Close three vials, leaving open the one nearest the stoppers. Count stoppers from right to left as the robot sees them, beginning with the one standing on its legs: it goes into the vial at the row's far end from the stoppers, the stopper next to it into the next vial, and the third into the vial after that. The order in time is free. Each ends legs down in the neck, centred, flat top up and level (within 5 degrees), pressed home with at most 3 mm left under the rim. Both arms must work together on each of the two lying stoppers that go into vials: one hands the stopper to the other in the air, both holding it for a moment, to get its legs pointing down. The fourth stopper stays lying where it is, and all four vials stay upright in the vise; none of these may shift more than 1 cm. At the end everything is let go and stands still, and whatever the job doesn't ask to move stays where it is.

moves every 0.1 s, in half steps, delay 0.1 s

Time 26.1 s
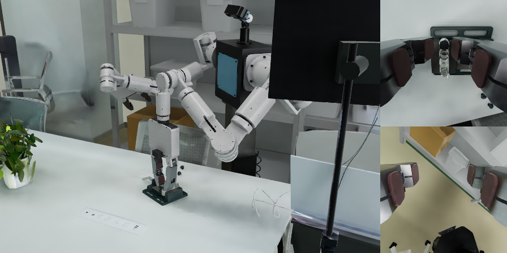C520 R426676833526562574591459503101e466640779 L474703629500600501439500579041e530641593

L500492500498500499488
L500498500498500499488
hold
hold
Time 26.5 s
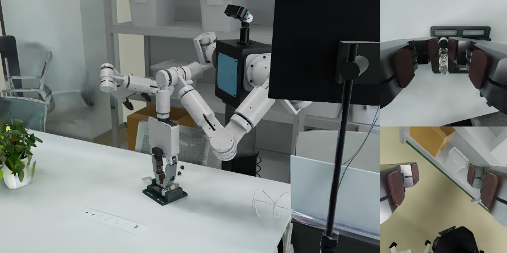C520 R426676833526562574591459503101e466640779 L474702630500600500439500579028e530640593

hold
hold
L500500500500500500492
L500498500500500500492
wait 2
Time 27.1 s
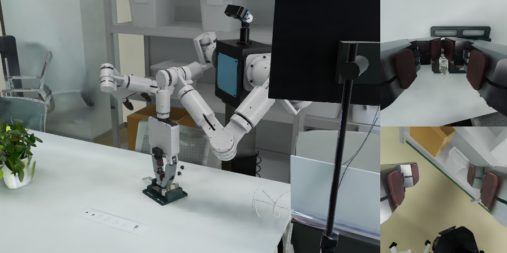C520 R426676833526562574591459503101e466640779 L474702630500600500439500579020e530640593

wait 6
L500502500
L500504500
L500504500
L500504500
L500506500
L500506500
L500504500
L500504500
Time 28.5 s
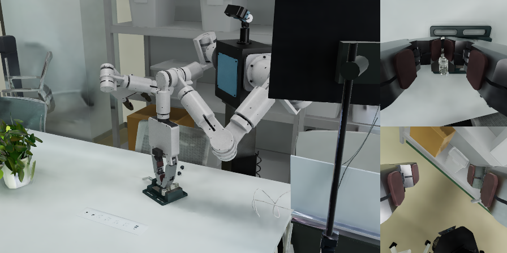C520 R426676833526562574591459503101e466640779 L474703630500600500439500579019e530640593

L500504500
L500504500
L500504500
L500504500
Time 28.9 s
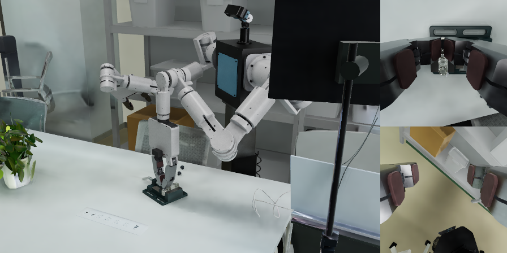C520 R426676833526562574591459503101e466640779 L474704630500600500439500579019e530641593

L500504500
hold
L501502498
L501502498
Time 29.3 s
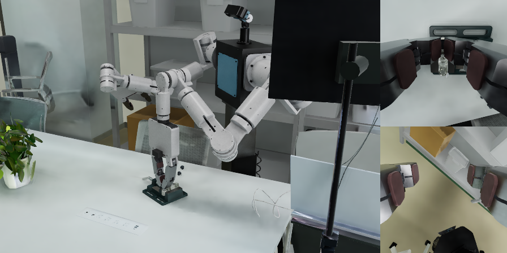C520 R426676833526562574591459503101e466640779 L474704630500600500439500579019e530641593

L500504500
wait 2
L500502500
hold
L501502498
L500504500
hold
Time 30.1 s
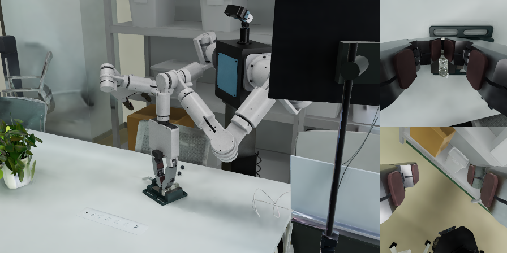C520 R426676833526562574591459503101e466640779 L474705630500600500439500579019e530641593

L500502500
Le505498491
L501504498e505498491
hold
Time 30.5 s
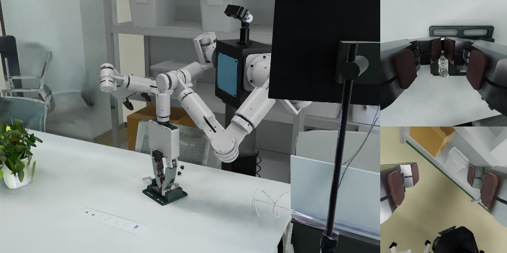C520 R426676833526562574591459503101e466640779 L474706630500600500439500579019e531641593

L500502500
hold
L499502502
L499502502
L500502500
L500500500
L500500500
L500498500
hold
L500498500500500500507
L500494500500500500507
L500484500500500500529
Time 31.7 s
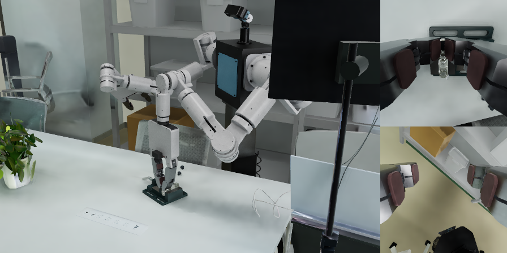C520 R426676833526562574591459503101e466640779 L474706629500600500439500579025e530640592

L499476502502500501526
L497470501502500501507
L500468500
L499474502
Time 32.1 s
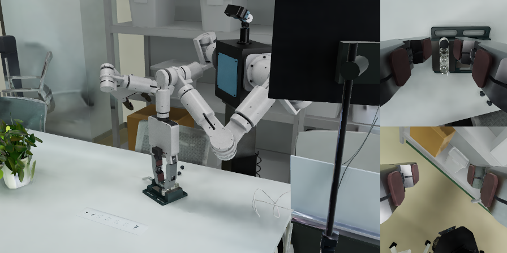C520 R426676833526562574591459503101e466640779 L474701629500600500439500579052e529638592

L497482501
L497492501
hold
hold
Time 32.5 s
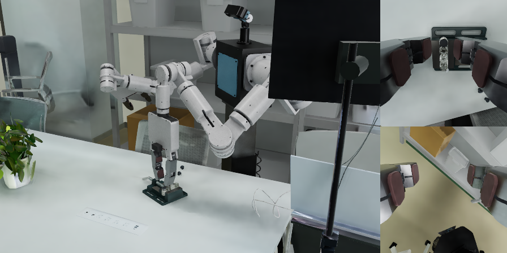C520 R426676833526562574591459503101e466640779 L474697629500600500439500579052e528637593

hold
R502500501e500500500
R509500503503504499500e501498498
R516498508506506496500e499494497
R523496513507508492500e499494497
R529494515510510491500e500492496
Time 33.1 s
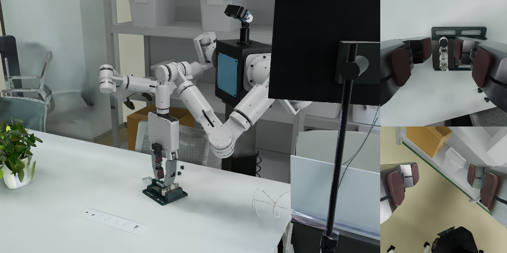C520 R429675835531559575590456498101e466640779 L474697629500600500439500579052e528637593

R533492514513510488500e501492496
R533490514516508487500e500490496
R529488515516506485500e502490494
R526486512519502484500e500488496
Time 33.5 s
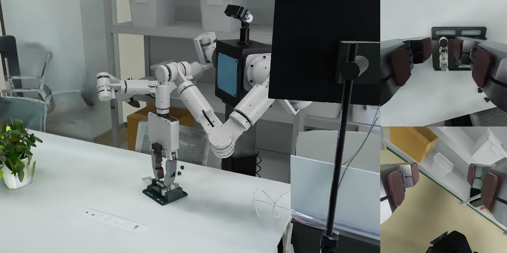C520 R435673838540548578586450487101e466638778 L474697629500600500439500579052e528636593

R516486508519498484500e500490496
R505486504519494484500e497486497
R492488499519488484500e497486497
R476494491516480487500e499488497
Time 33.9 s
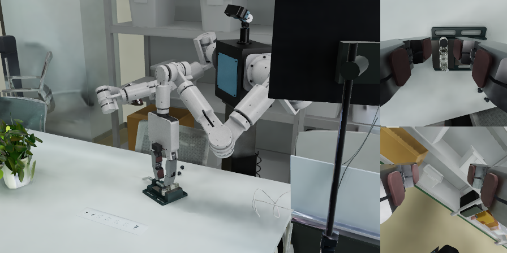C520 R436669840541527587579442481101e465635777 L474697629500600500439500579052e528636593

R463502480510476489500e499490497
R452508469508472495500e496488500
R437512458504466500500e500492500
R432524443497464503500e497492503
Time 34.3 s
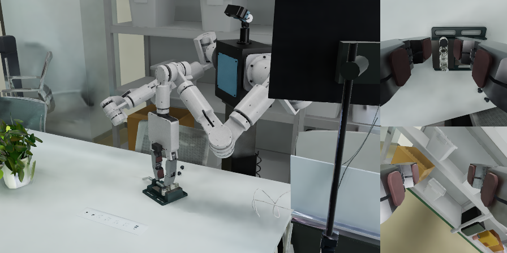C520 R424669834521519596580441494101e465633777 L474697629500600500439500579052e528636593

R429536427489462507500e497496503
R427534414484462513500e497498503
R427528403479464518500e501502503
R436530391470468519500e500500500
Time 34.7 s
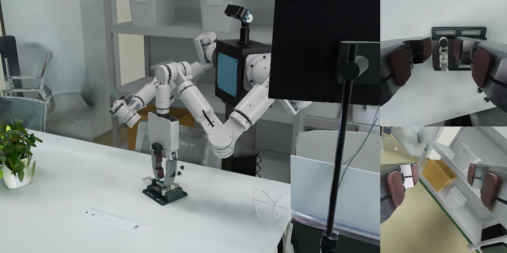C520 R408676815491531595583450524101e464632778 L474697629500600500439500579052e528636593

R437516387466472524500e499500502
R446508386462478527500e499500502
R451494390459482530500e499502502
R456482399459488530500e499504502
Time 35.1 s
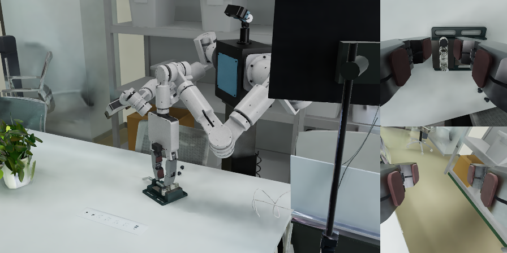C520 R397677794468548582584475547101e464632778 L474697629500600500439500579052e528636593

R465476410458492527500e500502500
R469466422459496525500e499506502
R472464436459500523500e500504500
R477464453464504523500e502504501
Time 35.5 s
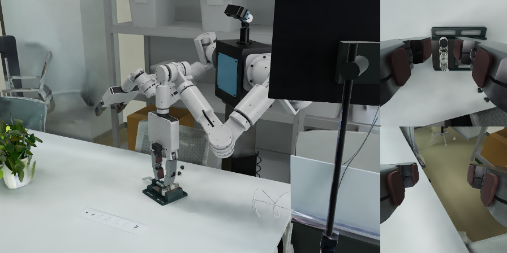C520 R389670775453562562584510554101e463633779 L474697629500600500439500579052e528636593

R481464465468506518500e503504499
R486468476471506515500e501502498
R489476483477506511500e502504501
R491484490485504507500e501502498
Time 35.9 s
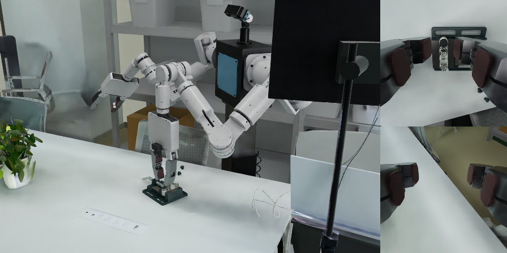C520 R384662768445569548583535544101e464634779 L474697629500600500439500579052e528636593

R498492495492502505500e500502500
Re500502500
hold
hold
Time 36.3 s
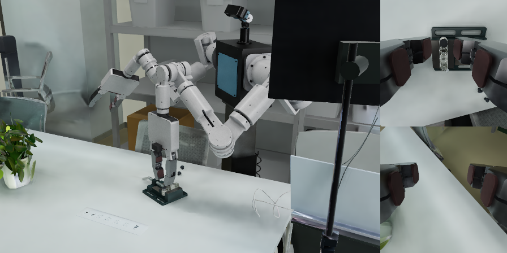C520 R384660766444569545582539543101e464634779 L474697629500600500439500579052e528637593

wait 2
R502514494494502498494 L503500514
R503528486489504496494 L505498527
R508552473480506491496 L507496556
R512574462471510487495 L509496580
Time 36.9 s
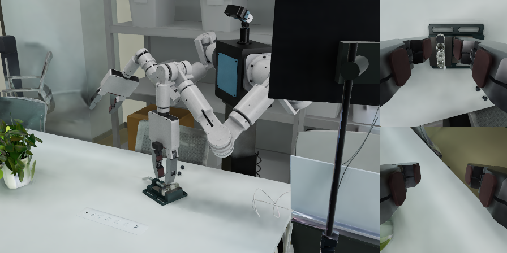C520 R384665765447573542584539538093e464635779 L475697634500600500438500579052e526637596

R524580447458516482495e493506512 L511498602500500500500
R535578434449522477494e487506517 L515498616
R548550428446530474494 L516502623
R566530420443538468500 L514504623
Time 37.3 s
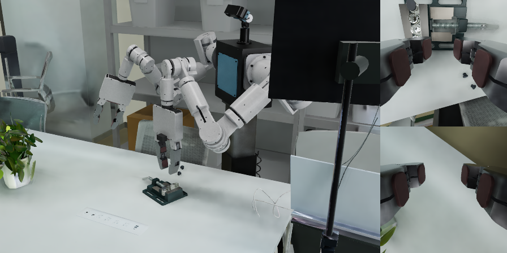C520 R392683750467593517594533506072e463636781 L478697660500600500438500578052e520638612

R577512413443546464495 L515508621500500500500
R581502413444550460495e486496510 L515510621
R578498416448554457496e484504520 L518514620
R569498429455556456494 L516516619
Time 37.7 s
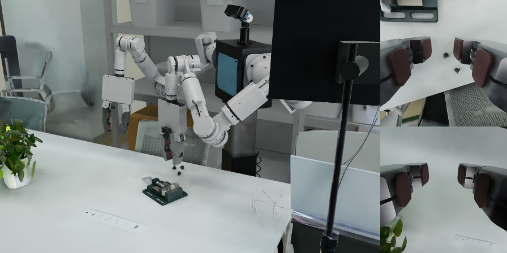C520 R408684733492599486594502466063e462635780 L481699682500600500437500578052e516639628

R558500430459556451495 L515530599
R550500429461558449495 L513540581500500500500
R532496435464558446494e503540527 L508546552
R520494439465556444500e501546539 L505548532
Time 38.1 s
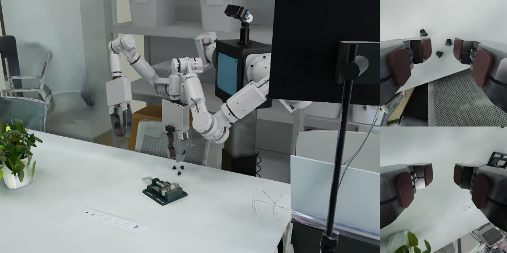C520 R421683715517585450556450434044e464641782 L483707704500600501437499578052e516641641

R494484457469556444496 L504538512
R483472460469556440500 L502528501
R474462467473548447500 L500514500
R471460474476540455500e500530534 Le508512507
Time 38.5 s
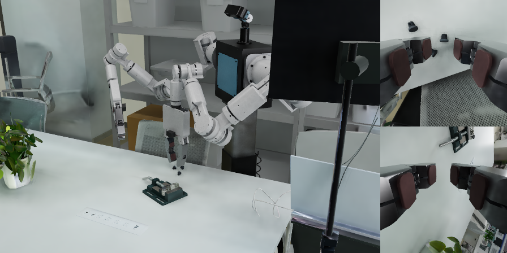C520 R418678706522562425499423436038e464648787 L484713705500600500437500578052e517644642

R477468481482528468500e498530540 Le507514509
R484488496491516479500
R492494497497508490500
hold
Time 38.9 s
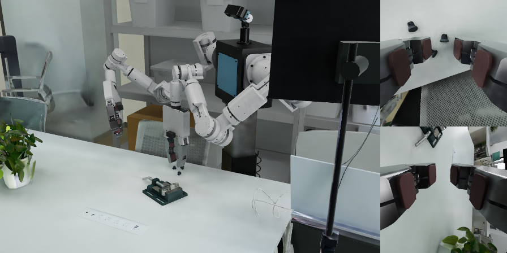C520 R414673703520551416476419446038e465652791 L484713705500600500437500578052e518645643

Re498504510
Re498504510
hold
hold
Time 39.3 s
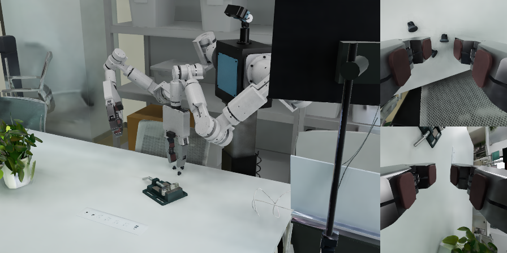C520 R414673703520551416477420445038e465652792 L484713705500600500437500578052e518645643

hold
hold
L504500501503488499500
L506498502503478499500
L509498503505460498495
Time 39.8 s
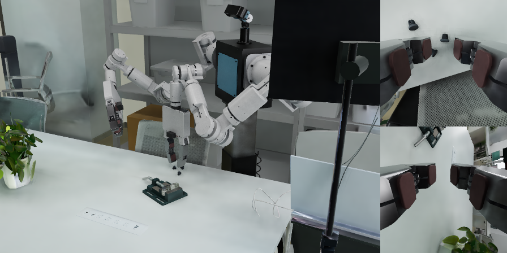C520 R414673703520551416477420445038e465653792 L484713705501600501431500572052e519647644

L512496507507442498495
L517496511508428496500
L521498512510420495500
L521502512508428495500
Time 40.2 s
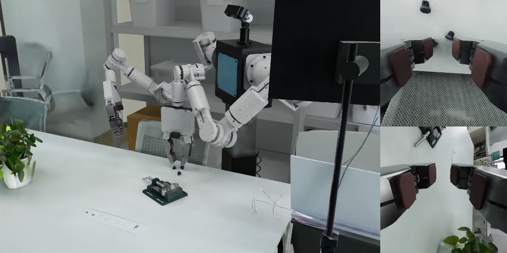C520 R414673703520551416477420445038e465653792 L487712706501600506405499532047e523652647

L519502511508438496500
L514502509505456498500
L509502505503474499500
L504500501502488501500
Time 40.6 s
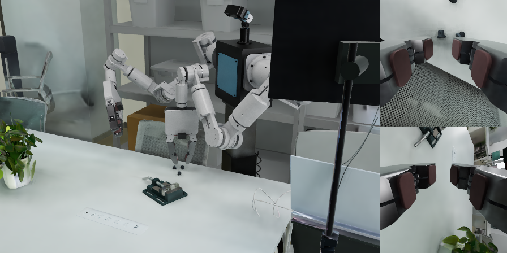C520 R414673703520551416477420445038e465653792 L490712708499599512400500490047e529659651

L505500504
hold
hold
hold
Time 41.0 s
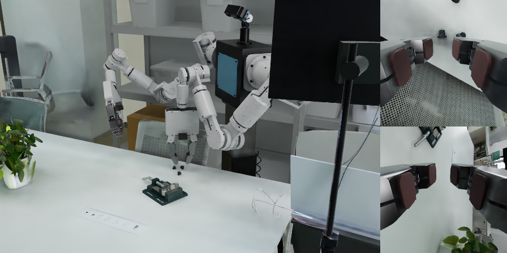C520 R414673703520551416477420445038e465653792 L490712708499599513401500490047e531661652

hold
L500500500500500500495
L500502500500500500495
L502502501
L504504501
L503508503
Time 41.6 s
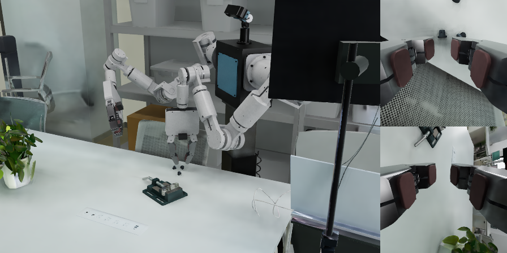C520 R414673703520551416477420445038e465653792 L490713708499599513401500489042e531661652

L503510503
L502514501
L502516501
L503516499e517514513
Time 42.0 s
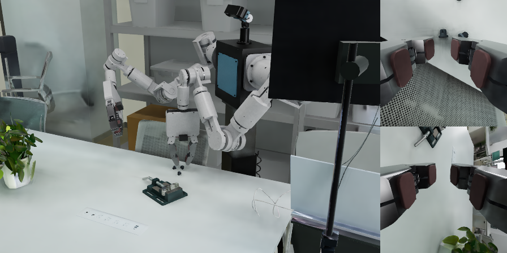C520 R414673703520551416477420445038e465653792 L491715709498599513401500489042e533663652

L501516498e517514517
L502512505
L502510501
L500506500500500500495
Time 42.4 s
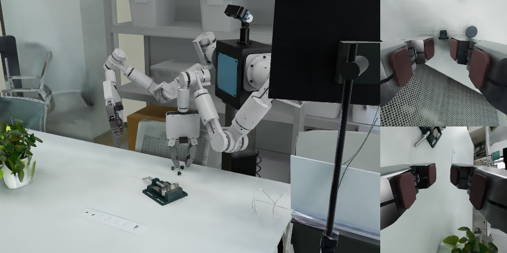C520 R414673703520551416477420445038e465653792 L491717709498599513401500489042e535664653

hold
hold
hold
hold
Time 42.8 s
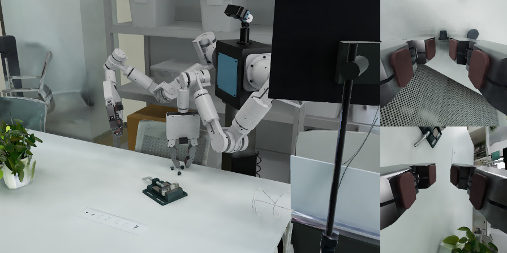C520 R414673703520551416477420445038e465653792 L491718708499599513401500489037e535665653

hold
hold
L498502499
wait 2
L500502500500500500492
L498502499500500500492
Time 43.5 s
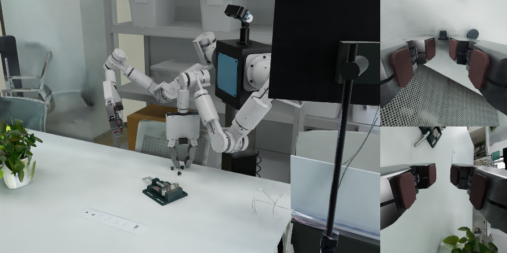C520 R414673703520551416477420445038e465653792 L491718708498599513401500489030e535665653

L500502500
hold
L500502500500500500494
L500502500500500500495
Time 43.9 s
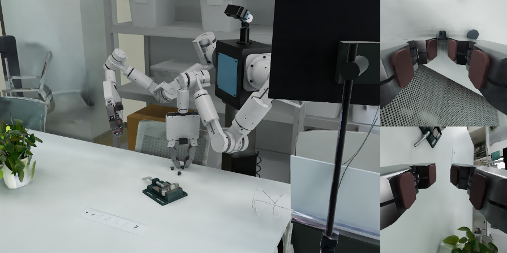C520 R414673703520551416477420445038e465653792 L491719708499599513401500489023e535665653

hold
Le503502510
Le503502510
hold
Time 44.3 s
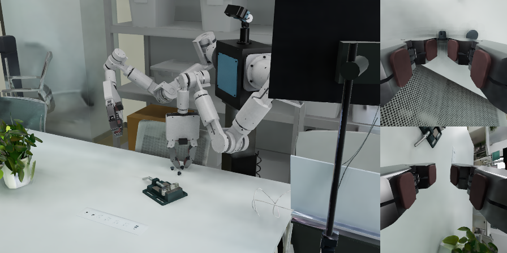C520 R414673703520551416477420445038e465653792 L490719708498599513401500489024e535665653

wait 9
L500498500
hold
hold
hold
L500496500
L500496500
L500494500
L500490500
L498490499
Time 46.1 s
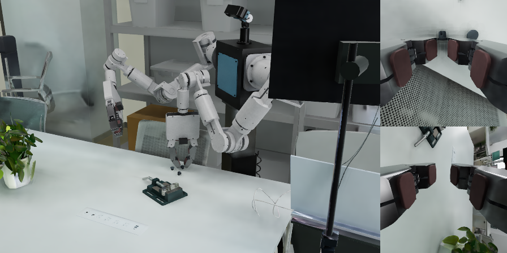C520 R414673703520551416477420445038e465653792 L491718708499599513401500489024e535665653

L498490499
L500494500
hold
hold
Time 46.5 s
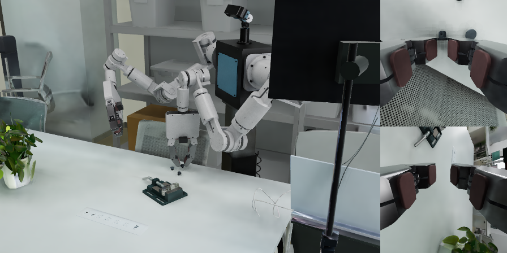C520 R414673703520551416477420445038e465653792 L491717708499599513401500489024e534663653

hold
L498494499500502500500
L501490498500504500500
Re494512528 L496478492498512499500
Re492514538 L491468490494518500500
R498506506 L477456481489524502500
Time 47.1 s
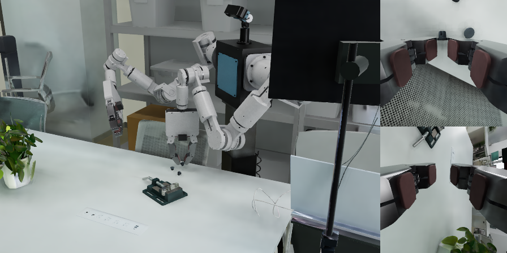C520 R414673703520551416477420445038e464654795 L490712707500599511400500497024e528658651

L471446474487532501500
L460442464489544502500
Re493514542 L451440459489554502500
Re492514546 L446442457492562504500
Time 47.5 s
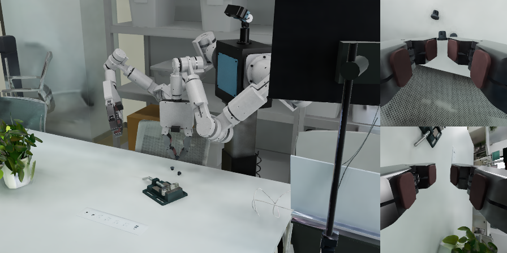C520 R414672702520550416477419446038e464654797 L483700700502600501405501532024e517642645

R500508506 L442442455497570503500
L443444453499570502500e465414438
R503498497 L443444453502570501500e472416438
R514498492e502516530 L443448453511558506500
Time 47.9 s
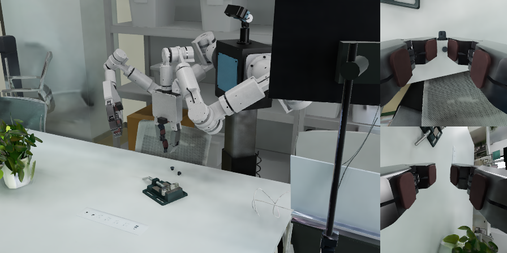C520 R414673703520551416477420445038e463656801 L473690693501600501433500574024e511628636

R526496488e509520527 L446454461521548508500
R550498480 L452464467535534509500
R572490467497498501500 L455468473548520509500
R586490457 L459476472554514509500
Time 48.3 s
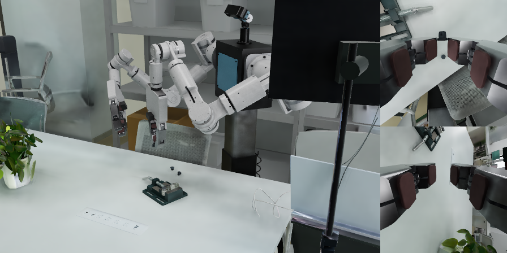C520 R423671699520550416477419446038e468661802 L461680685498596527464474590024e514626617

R590492452e546538496 L460478475557508508500
R576498449e535530509 L465482479550506508500
R559512456 L470486483545506506500
R538516461 L480492486531504503500
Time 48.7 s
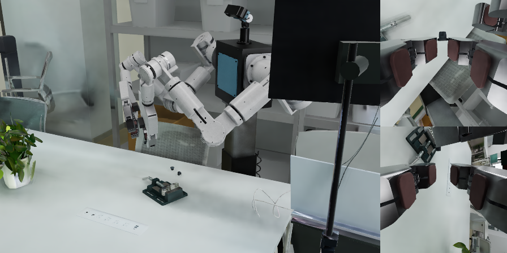C520 R438671689520550416477419446038e475666800 L453675682495578563474439575024e523636603

R524518464e503510520 L487494489519500501500
R515514476e491508535 L495496496510500502500
R510516489 L498500499
R508508495
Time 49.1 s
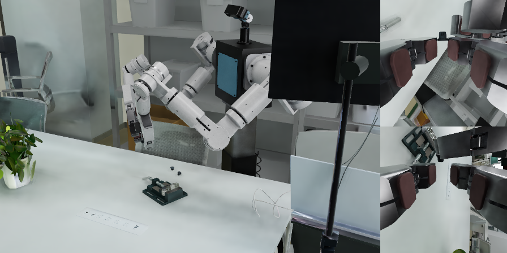C520 R440673684520550416478419447038e477668801 L452675680495572569474432569024e526639600

R507502498e495502513
R507502498e495502513
R507504498
R507502498
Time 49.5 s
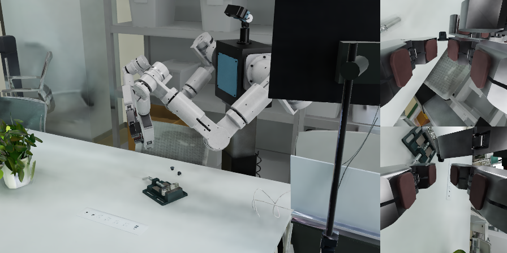C520 R440673683520550416478418447038e477668802 L452675681495572569474432569024e526640600

R507502498
R505502498
hold
hold
